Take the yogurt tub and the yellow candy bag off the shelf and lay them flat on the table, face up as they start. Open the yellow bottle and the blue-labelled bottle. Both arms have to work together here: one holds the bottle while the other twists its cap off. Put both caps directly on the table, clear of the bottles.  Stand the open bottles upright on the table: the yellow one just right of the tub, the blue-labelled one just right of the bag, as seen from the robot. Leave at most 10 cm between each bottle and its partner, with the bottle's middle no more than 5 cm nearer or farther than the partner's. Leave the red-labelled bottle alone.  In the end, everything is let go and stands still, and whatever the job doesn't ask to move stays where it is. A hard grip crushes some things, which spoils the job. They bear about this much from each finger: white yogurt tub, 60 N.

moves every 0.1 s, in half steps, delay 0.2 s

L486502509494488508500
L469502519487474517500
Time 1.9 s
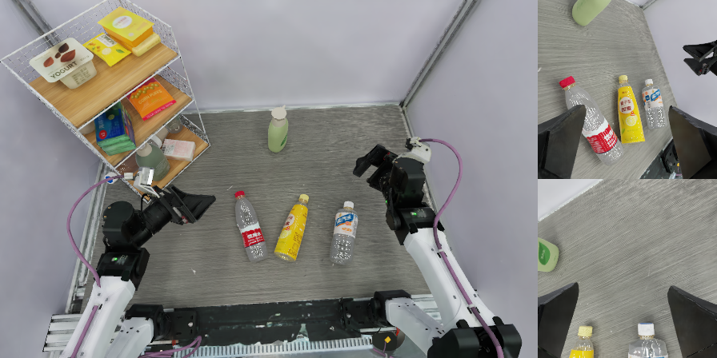C564 R571683353512546588589534470088 L455673327562516577558425468088

L450458538491456532500
L438408553500444544500
L431368561506438552500
L423362565506432556500
L413376564501428558500
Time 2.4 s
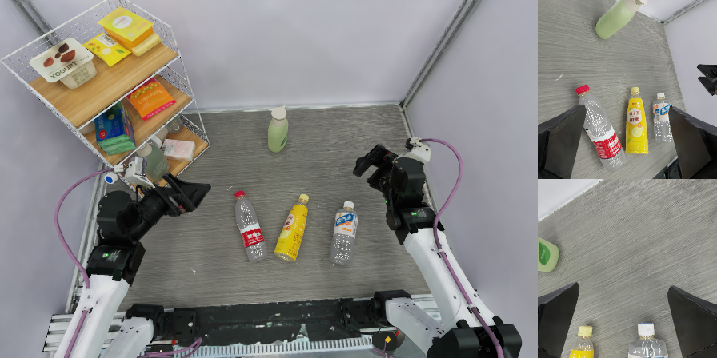C564 R571683353512546588589534470088 L450659334543523587573434482088

L407392566497424558500
L397408566497422558500
L389408561499422558500
L379416561503422558500
L371412556507422558500
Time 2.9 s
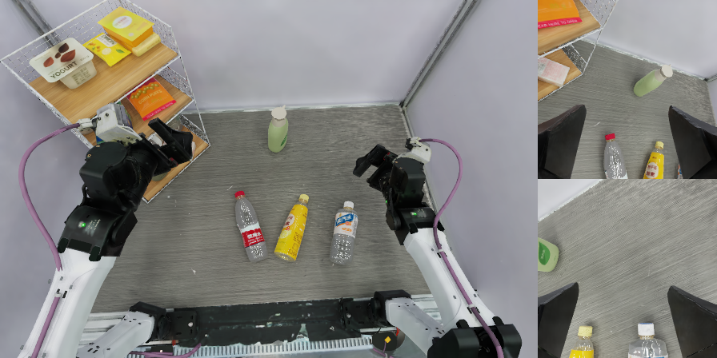C564 R571683353512546588589534470088 L439634349499525597590458512088

L365426558508422556500
L361438558508420556500
L359446558508422554500
L357446558510424552500
L384452543510440540500
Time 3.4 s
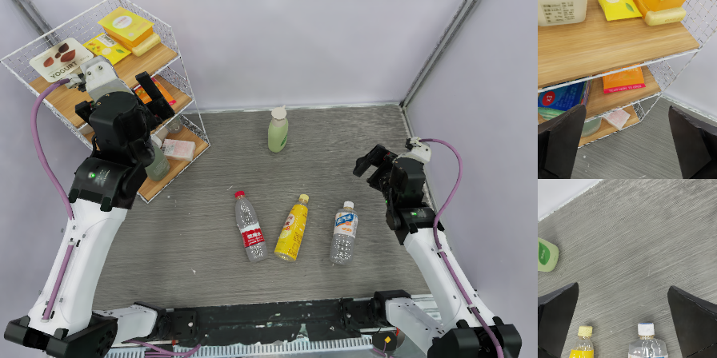C564 R571683353512546588589534470088 L419624364453515587587487548088

L415460530509454528500
L448464508509472516500
L468460497510482508500
L478464489510488504500
L484470489508490502500
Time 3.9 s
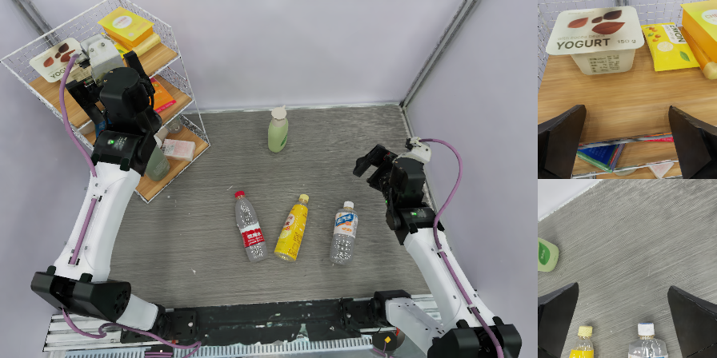C564 R571683353512546588589534470088 L405622372432504573573501568088

L486476491506492502500
L488480491506494502500
L490482494504494502500
L492490496
L496494498
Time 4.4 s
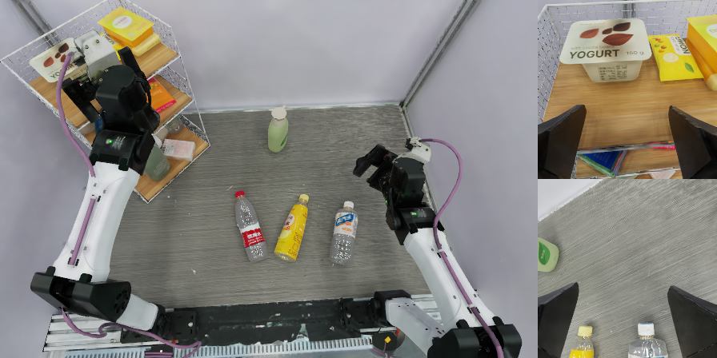C564 R571683353512546588589534470088 L404619372430501571571500570088

hold
L500504502
L502506502
L502506502
L502506504
L502504502
L502504502
hold
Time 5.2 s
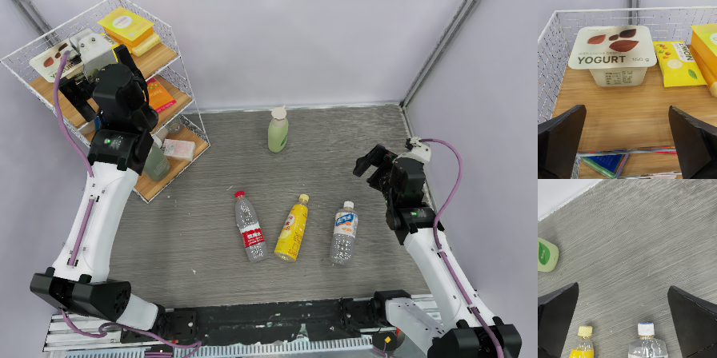C564 R571683353512546588589534470088 L403618371429500570570500571088

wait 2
L496502504502502498500
L492504508
L479512513502498498500
L469518521502496500500
L463526528502496500500
L461532532500498500500
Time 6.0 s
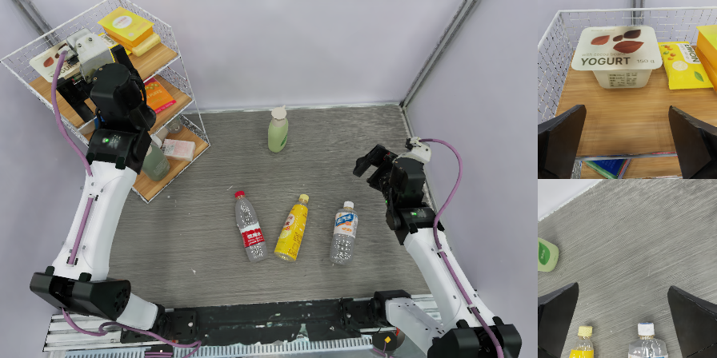C564 R571683353512546588589534470088 L400619371427500568568500573088

L464532534
L470530535498502500500
L474524535
L478516537
L478504535
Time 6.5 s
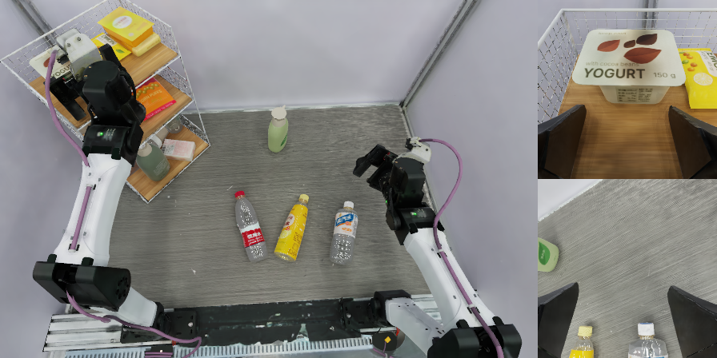C564 R571683353512546588589534470088 L391624376424501565565501576088

L477494531504506498500
L481494525
L487494519502504500500
L497496512
L502498508
